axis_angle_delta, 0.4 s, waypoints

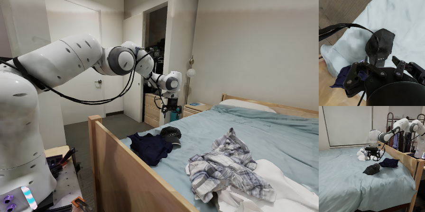R 767 122 152, -1 2 -100, 81 -58 -2, 88. Camera 90 -509 487, 64 73 -26, 76 -64 7

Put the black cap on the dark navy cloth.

position: 0.1 -0.2 -6.7; rotation: -0.03 -0.16 0.99 26.7; gripper: 8.8
